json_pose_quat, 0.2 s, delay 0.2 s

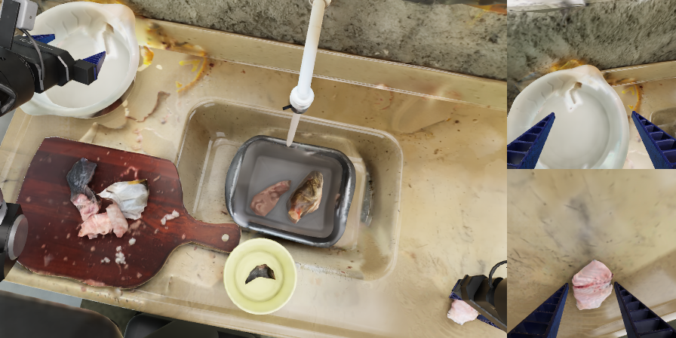R 230 -610 117, -1 0 -100, -45 -89 0, 63. L 535 213 307, 80 -15 -59, -16 -99 3, 103. Camera 198 -178 962, 26 4 -97, 20 -98 1
{"right": {"position": [0.230, -0.610, 0.117], "rotation": [0.001, 0.973, -0.229, -0.004], "gripper": 0.063}, "left": {"position": [0.535, 0.213, 0.307], "rotation": [0.051, 0.889, -0.064, 0.451], "gripper": 0.103}}

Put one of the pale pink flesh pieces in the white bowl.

{"right": {"position": [0.230, -0.611, 0.117], "gripper": 0.044}}
